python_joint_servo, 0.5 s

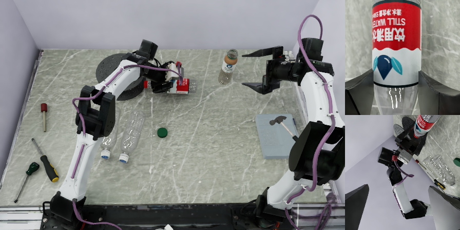R joints -14 97 86 -43 -46 70, 416 -258 252, 58 60 -55, -65 -8 -76, 87. L joints -24 147 129 -41 37 65, 518 -5 39, 13 -72 -68, -97 5 -25, 54. Camera -176 13 948, 52 -3 -86, -2 -100 2
right.servo_j([-0.239, 1.688, 1.501, -0.748, -0.804, 1.227])
right.gripper.move(0.087)
left.servo_j([-0.415, 2.565, 2.254, -0.719, 0.654, 1.132])
left.gripper.move(0.054)

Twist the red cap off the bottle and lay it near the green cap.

right.servo_j([-0.233, 1.672, 1.484, -0.733, -0.800, 1.215])
right.gripper.move(0.088)
left.servo_j([-0.502, 2.452, 2.178, -0.696, 0.495, 0.654])
left.gripper.move(0.041)
